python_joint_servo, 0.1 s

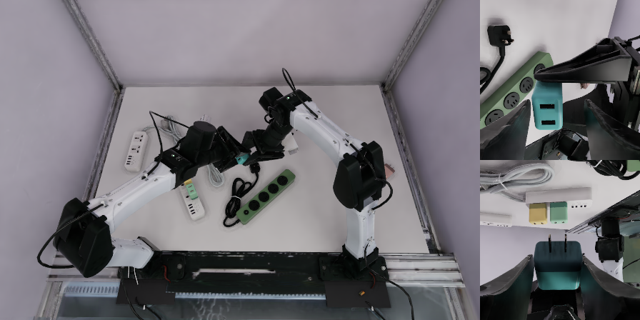R joints 32 116 106 -75 -29 105, 297 14 175, -17 46 -87, -94 -34 1, 41. L joints -36 78 55 -13 6 -68, 294 33 192, 59 -56 -58, 20 -60 78, 49. Camera -152 10 945, 49 3 -87, 1 -100 -3
right.servo_j([0.557, 2.024, 1.857, -1.302, -0.510, 1.824])
right.gripper.move(0.041)
left.servo_j([-0.621, 1.363, 0.961, -0.235, 0.112, -1.184])
left.gripper.move(0.049)

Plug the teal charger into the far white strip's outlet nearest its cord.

right.gripper.move(0.000)
left.servo_j([-0.625, 1.387, 0.938, -0.200, 0.106, -1.191])
left.gripper.move(0.048)
